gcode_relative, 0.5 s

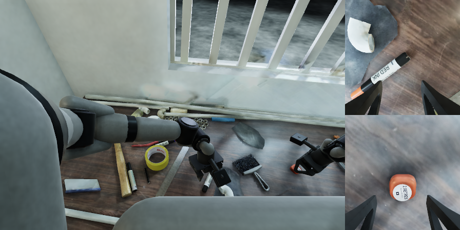R 395 -460 44, 15 9 -98, 51 -86 0, 60. L 339 -58 83, -24 -8 -97, -38 93 1, 48. Base. Camera 63 60 686, 70 0 -72, 0 -100 0

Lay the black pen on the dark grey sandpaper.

T1 G91 G1 X-1.9 Y-1.5 Z12.8 A0.0 B0.0 C0.0 S61.5
T2 G91 G1 X13.1 Y71.9 Z5.7 A1.7 B-4.2 C-1.7 S49.3
